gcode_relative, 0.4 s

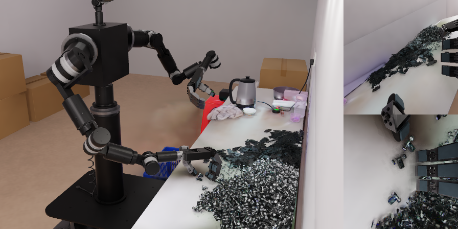R 529 -133 13, 7 -11 -99, -100 5 -8, 44, tips -111 -63 132, -109 -112 133, -86 -133 134, -63 -152 126. L 421 437 234, 94 0 -35, 1 -100 3, 114, tips -112 41 144, -161 175 130, -136 197 130, -109 215 121. Camera 932 -1682 907, -32 88 -34, 94 34 0

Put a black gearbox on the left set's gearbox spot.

T1 G91 G1 X0.8 Y0.3 Z-2.6 A0.0 B0.0 C0.0 S43.1
T1 M100 (index) 0.1 0.3 -1.4
